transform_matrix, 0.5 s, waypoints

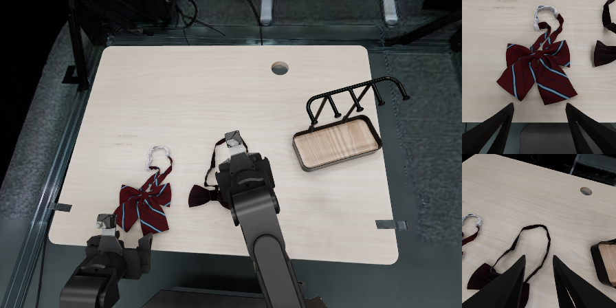R 488 -25 100, 73 22 -65, 34 -94 6, 37. L 320 199 39, 63 1 -78, 2 -100 1, 73. Camera 268 -65 666, 38 9 -92, 8 -99 -7
right matrix: 0.599 0.337 0.726 0.488 0.261 -0.940 0.221 -0.025 0.757 0.057 -0.651 0.100; gripper: 0.037
left matrix: 0.775 0.015 0.631 0.320 0.015 -1.000 0.005 0.199 0.631 0.006 -0.776 0.039; gripper: 0.073

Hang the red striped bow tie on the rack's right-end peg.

right matrix: 0.653 0.470 0.594 0.505 0.381 -0.881 0.278 0.058 0.654 0.045 -0.755 0.085; gripper: 0.030
left matrix: 0.755 0.021 0.655 0.322 0.015 -1.000 0.015 0.200 0.655 -0.001 -0.755 0.045
